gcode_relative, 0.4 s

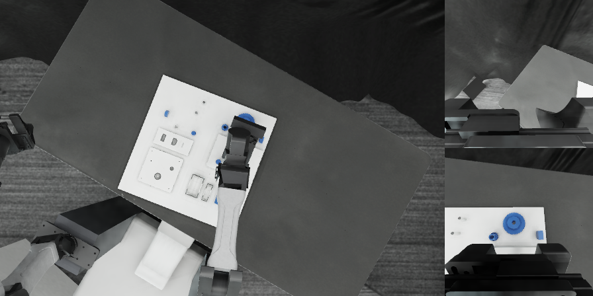R 506 -79 36, 49 5 -87, 12 -99 0, 27. L 274 451 221, 60 43 -67, 57 -82 -3, 74. Camera 442 -57 1194, 4 2 -100, 47 -88 0

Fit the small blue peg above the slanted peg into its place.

T1 G91 G1 X0.0 Y-0.3 Z-0.4 A0.0 B0.0 C0.0 S25.5
